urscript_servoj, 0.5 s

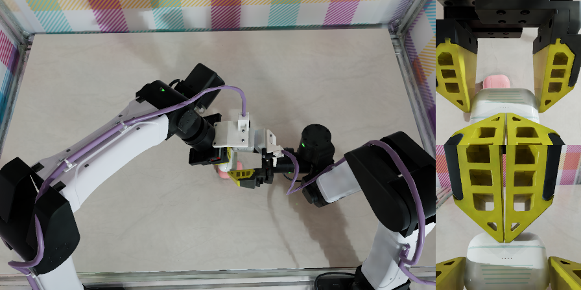R joints 21 113 31 73 -64 -7, 286 -38 104, 8 99 -8, 100 -8 -2, 60. L joints -40 110 92 -55 25 52, 286 -21 134, -7 -50 -87, -100 9 2, 0. Camera -6 2 812, 42 -1 -91, -3 -100 -1
servoj([0.3579, 1.9711, 0.5429, 1.2670, -1.1255, -0.1146]) # right
rq_move(91) # right
servoj([-0.6907, 1.9173, 1.6109, -0.9618, 0.4315, 0.9076]) # left
rq_move(255) # left

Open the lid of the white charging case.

servoj([0.3579, 1.9711, 0.5429, 1.2641, -1.1196, -0.1145]) # right
rq_move(203) # right
servoj([-0.6453, 1.8848, 1.5451, -0.9576, 0.4337, 0.9648]) # left
